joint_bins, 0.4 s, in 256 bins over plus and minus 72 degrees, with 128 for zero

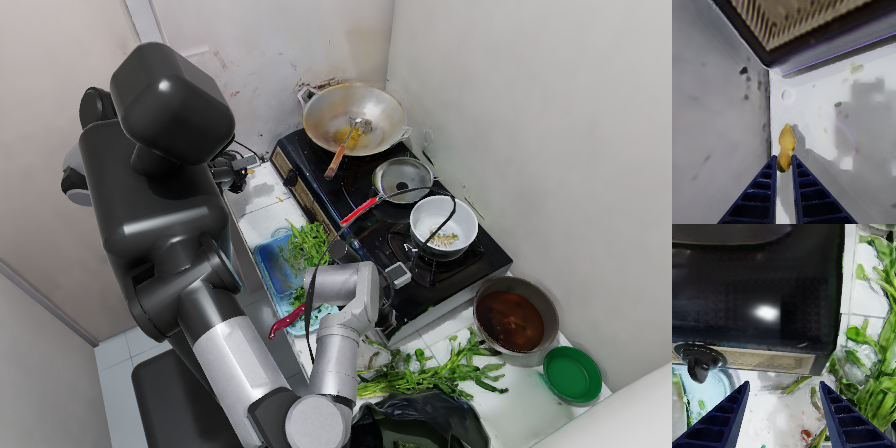R joints -20 -83 23 -139 -56 70 -34, 337 -275 134, 45 7 -89, 11 -99 -2, 58. L joints 32 26 -23 -143 -36 77 73, 225 356 51, 57 48 -67, -2 -81 -59, 14. Camera 47 -612 1081, 27 52 -81, 89 -46 0

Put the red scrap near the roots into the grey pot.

174 124 126 121 166 105 134 91 100 130 130 126 149 170 170 17
